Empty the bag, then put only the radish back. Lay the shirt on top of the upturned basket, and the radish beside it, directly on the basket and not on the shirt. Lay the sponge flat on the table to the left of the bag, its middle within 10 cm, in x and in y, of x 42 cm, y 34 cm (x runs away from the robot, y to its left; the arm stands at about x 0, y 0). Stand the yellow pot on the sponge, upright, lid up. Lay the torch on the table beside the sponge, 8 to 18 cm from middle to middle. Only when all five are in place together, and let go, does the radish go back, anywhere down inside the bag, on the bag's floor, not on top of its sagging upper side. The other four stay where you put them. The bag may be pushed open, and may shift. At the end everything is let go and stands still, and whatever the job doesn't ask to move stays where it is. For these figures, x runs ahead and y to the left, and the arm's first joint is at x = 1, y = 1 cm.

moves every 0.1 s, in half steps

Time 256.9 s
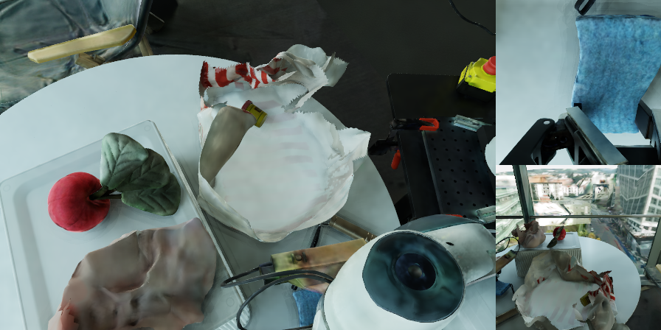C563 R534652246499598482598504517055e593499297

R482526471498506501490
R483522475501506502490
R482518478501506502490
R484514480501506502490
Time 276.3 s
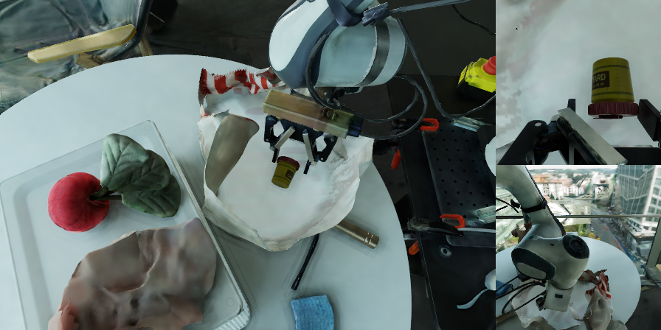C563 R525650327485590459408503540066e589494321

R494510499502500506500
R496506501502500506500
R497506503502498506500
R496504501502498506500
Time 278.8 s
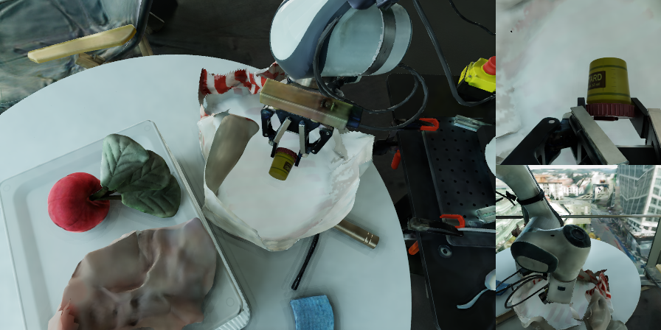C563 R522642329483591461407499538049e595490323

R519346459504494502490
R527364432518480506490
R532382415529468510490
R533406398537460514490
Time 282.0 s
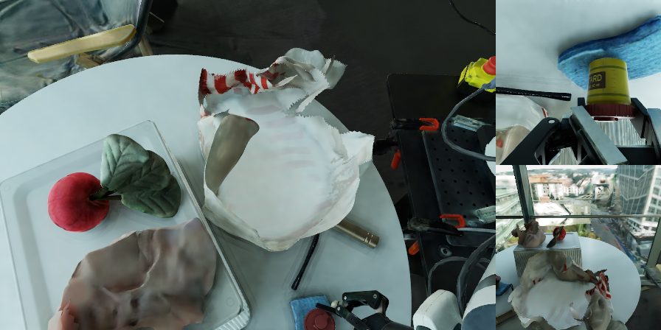C563 R529641254440575528460502408049e600495294

R481490492502498512490
R482490494502498512490
R482490494502498512490
R485492494500498510524
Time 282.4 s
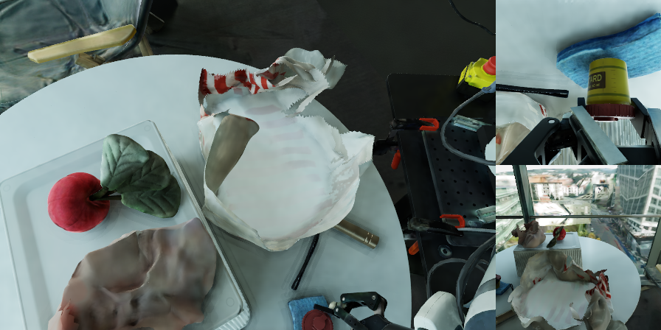C563 R528641253438573528461501408049e600495293

R489494496501500507524
R494496499501500504524
R498498501501500502517
R500500503500500500508
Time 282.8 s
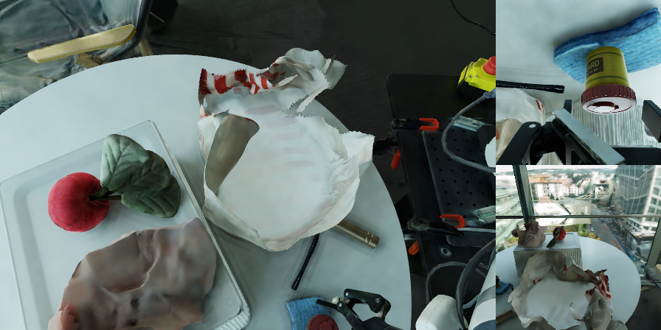C563 R527640252435571528461500408073e600496292

hold
hold
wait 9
R510478497
R516456495
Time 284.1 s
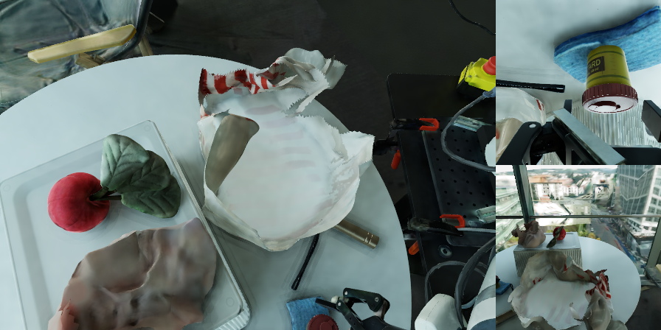C563 R527640252435571528461500408073e601495293

R526428494
R537406501
R557402539506504485500
R573404577510508474500
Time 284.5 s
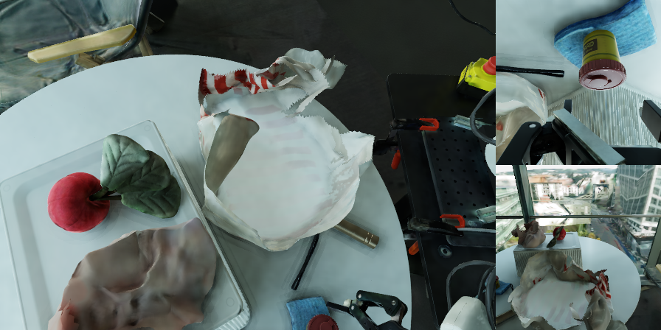C563 R530631252437573528459501409073e606490297

R585428609509512454472
R591450625503514441472
R590472628488512435475
R589486626476510435485
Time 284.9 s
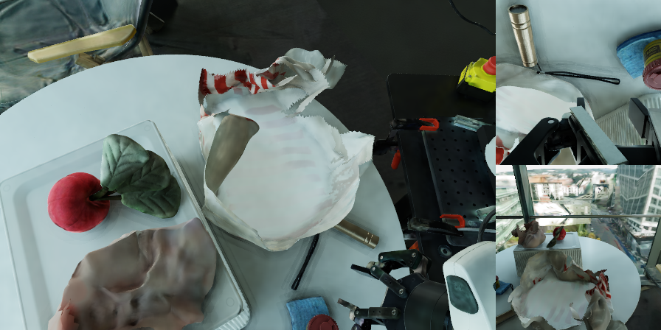C563 R542626268463587533454514413047e616482309

R589490629464506449495
R590490630457504463500
R584486617460502479500
R579482601464502488500
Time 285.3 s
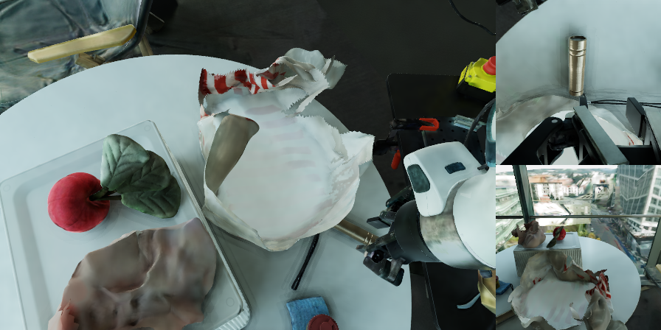C563 R552627286484597516452507413045e626478320

R559480563476500496500
R538480531486498499500
R522482511493498501500
R511486504
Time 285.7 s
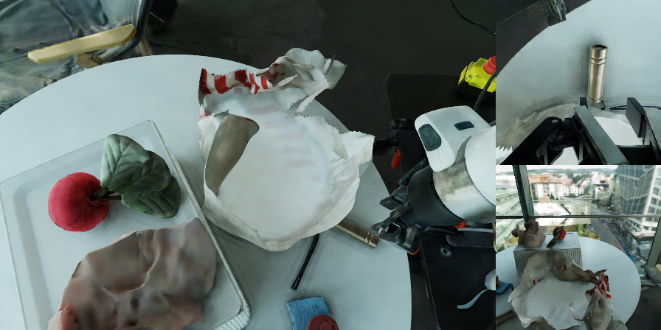C563 R558626292485598510452501412045e634477326

R507490502
R505492503
R504492502
R503494503
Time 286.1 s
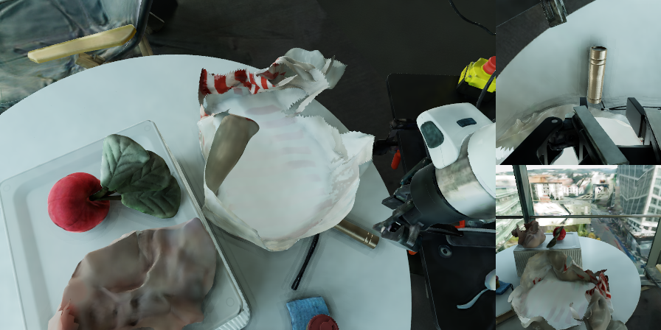C563 R558625292485599509452500412045e635477327

R501496502
hold
hold
hold
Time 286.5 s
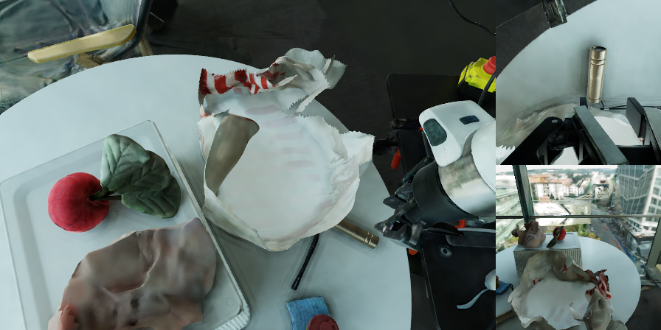C563 R559624292485598508452500412045e637477327

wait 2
R497528505
R493556508
R488594507
R484626505
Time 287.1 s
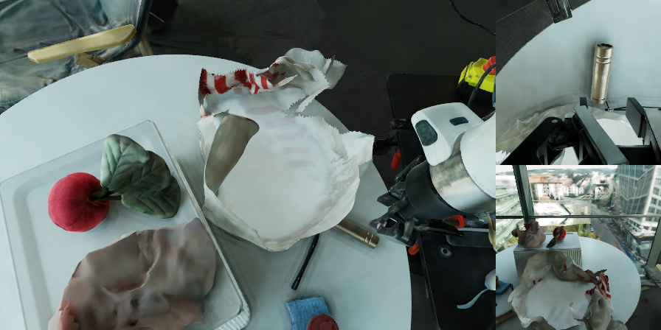C563 R558628294483598508453500412045e632477325

R483632498
R480628491498506494500
R477608488498506494500
R477588488
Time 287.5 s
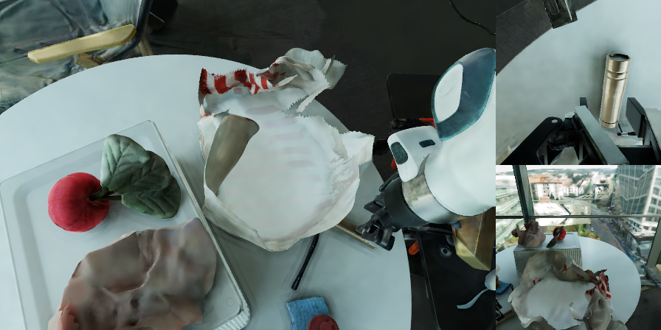C563 R557644296485598509452501412045e610483320

R480566488
R483550485
R487540484
R490534485
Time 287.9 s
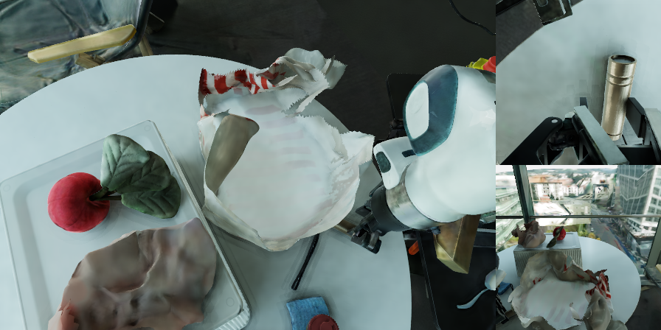C563 R555650296486599509452501413045e602487317

R493526485
R496522485
R497518487
R497516487
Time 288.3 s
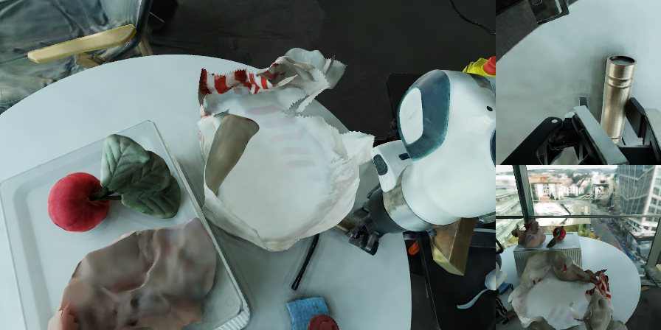C563 R555651296486599509451501413045e600488316

R498514488
R498514488
R498514488498500501460
R499510493498502501460
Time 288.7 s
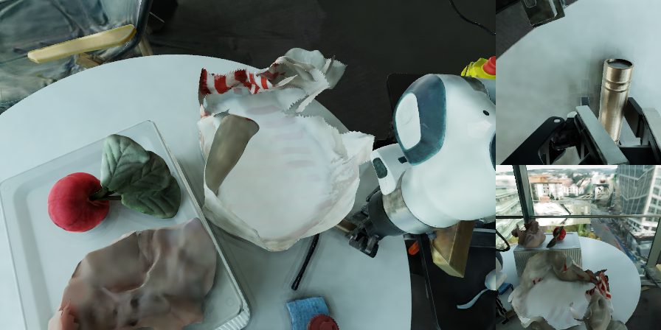C563 R555653295485599509452501412036e598489315

R499506496498502501460
R499502498500502500469
R500500500500500500475
R501500502500500500475
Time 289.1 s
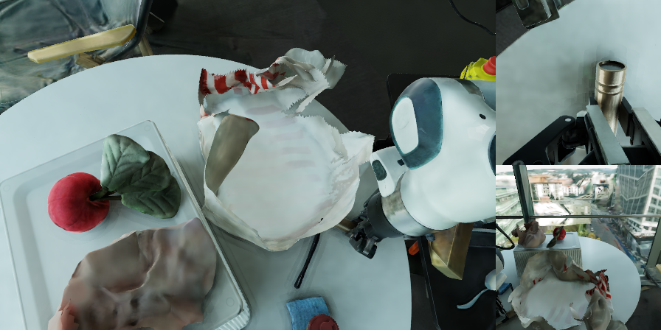C563 R554653295485598508452500412026e598489314

R501500502500500500475
hold
hold
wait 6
R501478494500510500490
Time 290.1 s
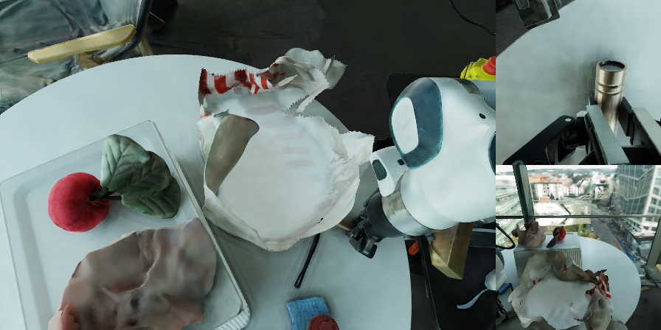C563 R554653295485599508451500413026e598489314

R501456489500518500490
R503450469502532499490
R509448460503542500490
R514460450504550499490
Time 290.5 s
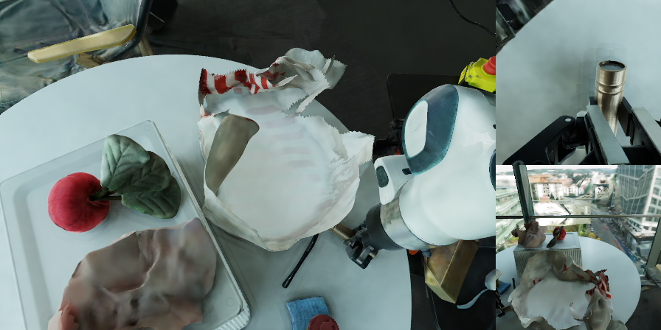C563 R553650288487599509436499423026e601488314

R517474445504554499490
R517494448504554499490
R511510447504552499490
R505522462504536499490
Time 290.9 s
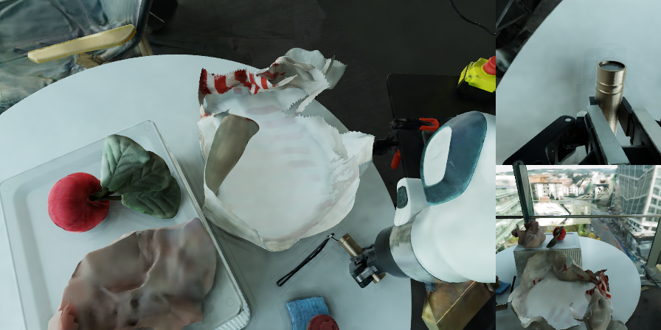C563 R555649280489599512420498439026e603487311

R503534472506522498490
R501536486505512496490
R499530496506506498490
R496524501
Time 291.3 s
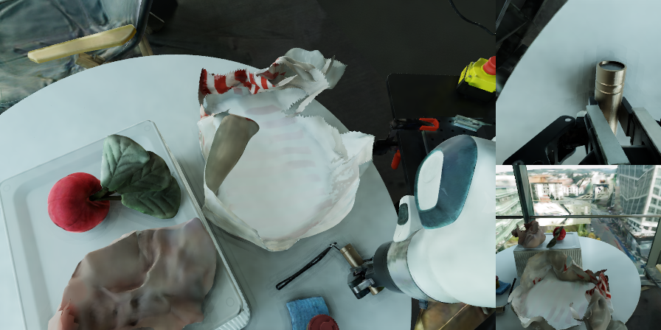C563 R555653276491599513416499446026e599490306

R497522503
R500500500500500500490
hold
hold
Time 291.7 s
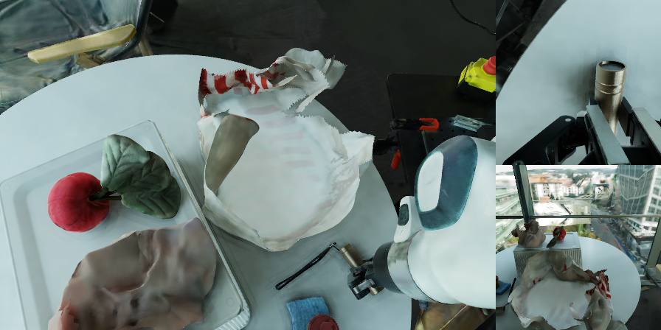C563 R555653276490599513416499446026e600490306

hold
R500500500500500500525
R500500500500500500525
R500500500500500500525
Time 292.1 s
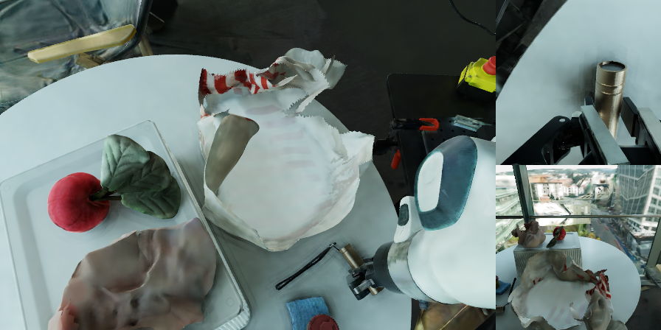C563 R555653276490599513416499446034e599490306

R500500500500500500517
R498498501500500500507
hold
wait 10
R500472500
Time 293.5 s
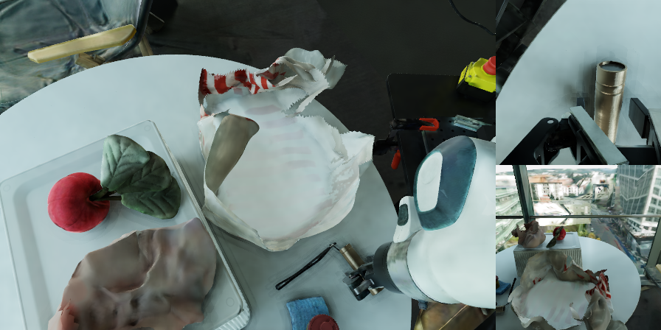C563 R555653276490599513415499447050e600490306

R502444499
R497410505
R497384515502496499500
R483360539499488498500
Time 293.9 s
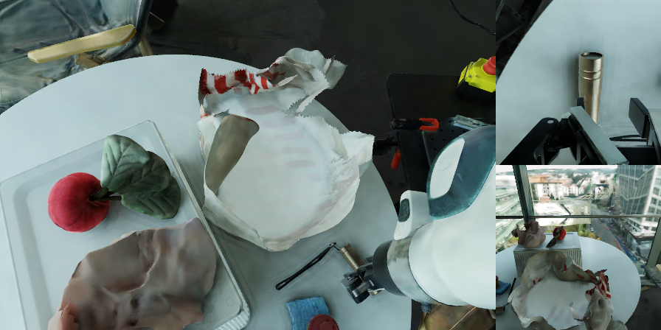C563 R552646274491599511415498447050e605487309

R471350557496480498500
R458346575493476498500
R453348582492474496500
R447354581491472495500
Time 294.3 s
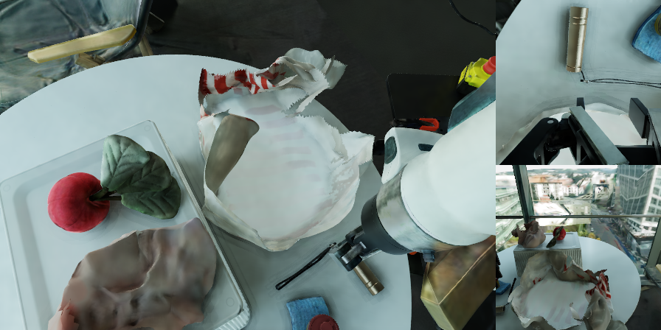C563 R542621283490599505422495438050e624479320

R444360577489470493500
R427368572489470493500
R414376565488470492500
R399394559485464497500
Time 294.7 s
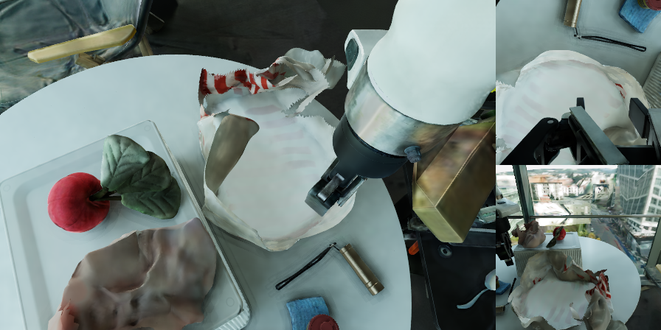C563 R529601294490599496432491427050e633477326

R386410553481458502500
R375432549479450512500
R364450545474444519500
R351470541473438524500
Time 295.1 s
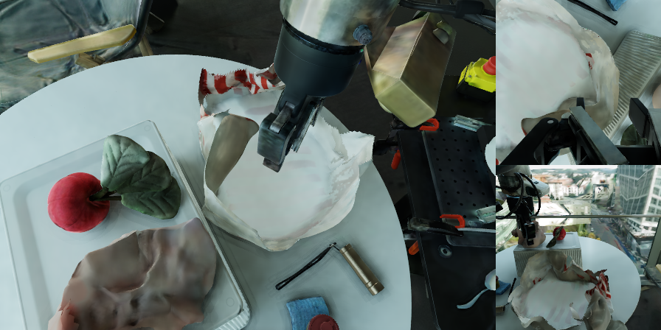C563 R511588302484597480454474415050e629477328

R338482538473436527500
R326494536474436529500
R319500533474436529500
R316504530474436529500
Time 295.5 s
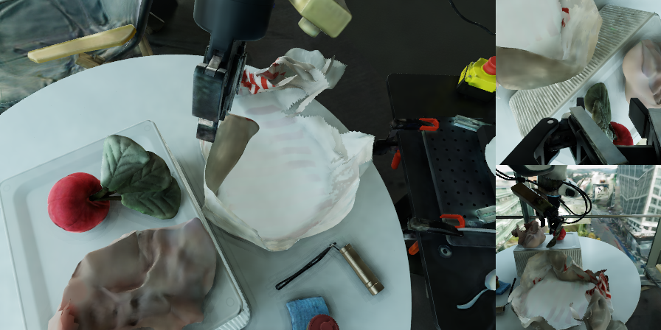C563 R489583308477588459488456411050e614481327

R313504530473436530500
R334506527476444524500
R354508520478452520500
R398512508486468511500
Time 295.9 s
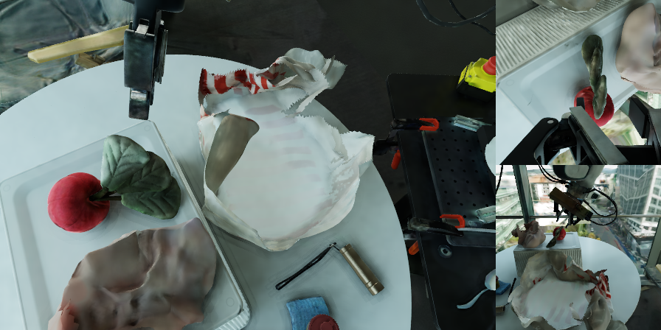C563 R468582313478579443517446418050e594491327

R436512498491480505500
R467510491496488501500
R483504488496494498500
R491502492
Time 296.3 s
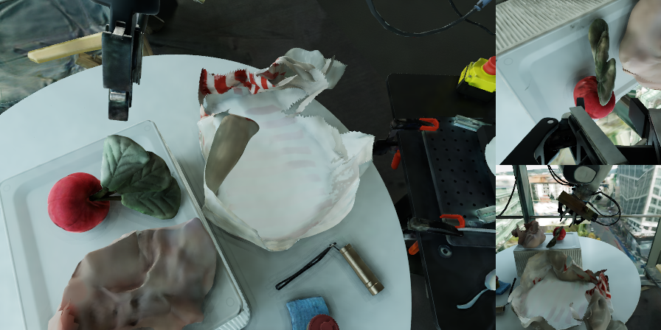C563 R462583313479578441523446419050e588496328

R493502495
R494506499
R496506501
R497506500
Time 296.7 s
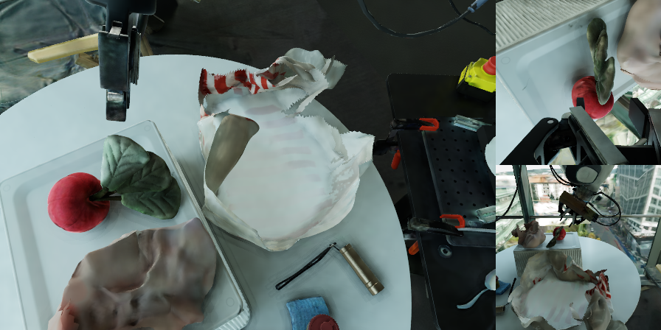C563 R462584313481577440524444421050e586497329

hold
hold
hold
hold
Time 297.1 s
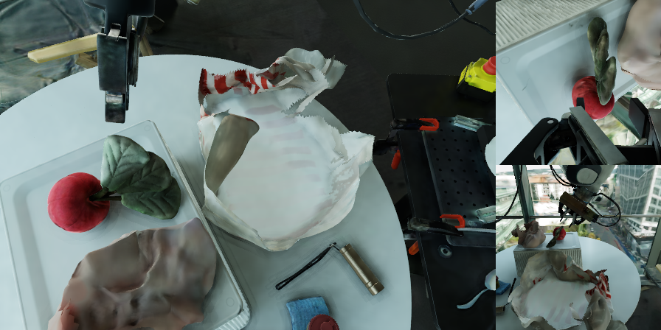C563 R461584312481577440524444421050e586497329

hold
hold
hold
hold
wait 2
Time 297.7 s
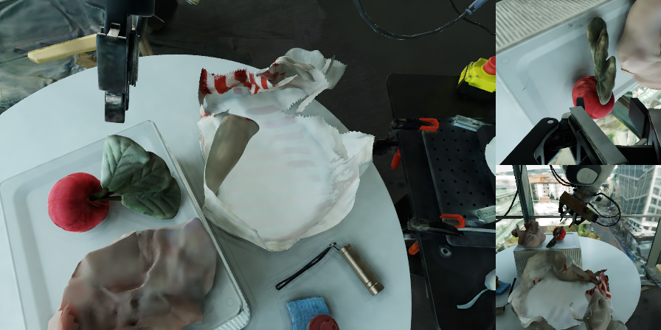C563 R461584312481577440523444421050e586497328

R502516483
R501532466501500502500
R494560445
R487584433
R485588440
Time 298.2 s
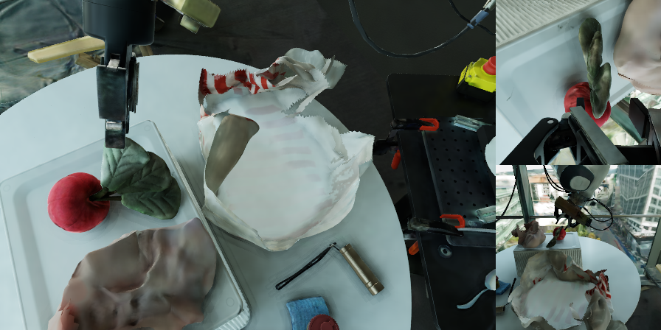C563 R461590304482577439523443421050e584499327

R484582451
R485564469
R486546480504500505500
R487532490505500506500
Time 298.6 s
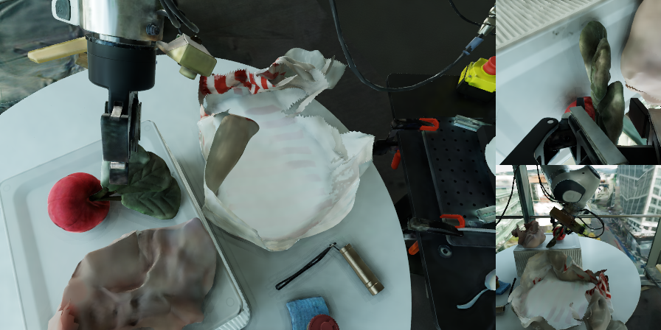C563 R460599298482577439522443421050e581502324

R487524493503498507500
R487520493503498507500
R487520493503498507500
R486518496503498507500
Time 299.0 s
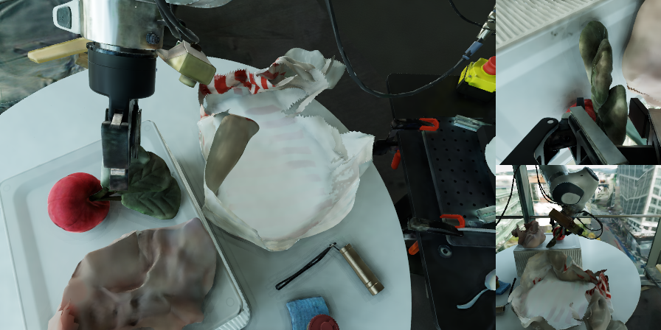C563 R460600297482577439522443421050e580502324

R489516499503498507500
R488514502503498507500
R488514502503498507500
R488512502503498507460
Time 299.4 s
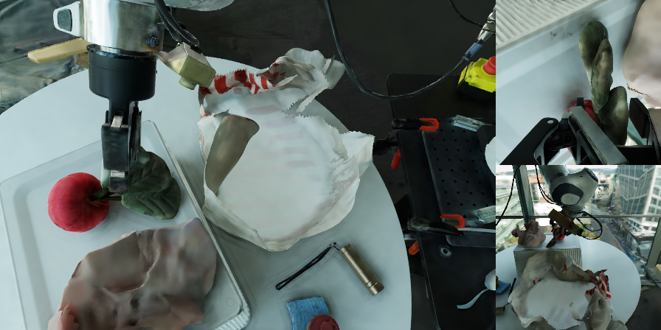C563 R459601297482577439522443421048e580503324

R488512502503498507460
R491512502504498505460
R494508499503498503464
R496504501501500502473
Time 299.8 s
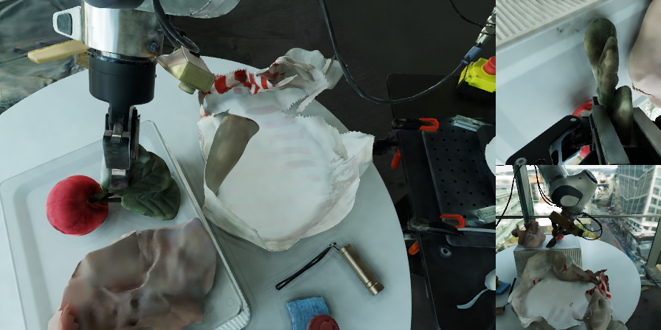C563 R458602297481578440524444420017e580503324

R497500500501500502483
R497500503500500500485
R500500503500500500486
R500500503500500500486
R500500503500500500486
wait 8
R513474510503498500490
R523450522504496499490
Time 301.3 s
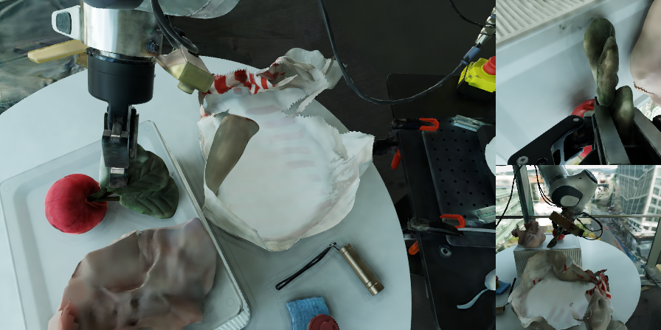C563 R458602298480578440524445420014e580503324

R564418538508490501490
R606394551514484499490
R657402551518478501490
R696422545520476499490
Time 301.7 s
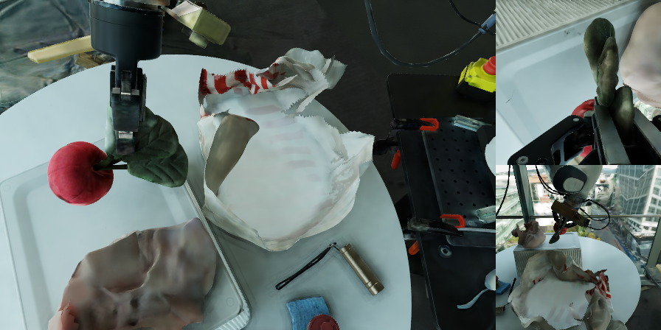C563 R465590305481581444531451419014e589495325

R724448535522476498490
R737468529522476498490
R739492528523474500490
R734512529525472503490
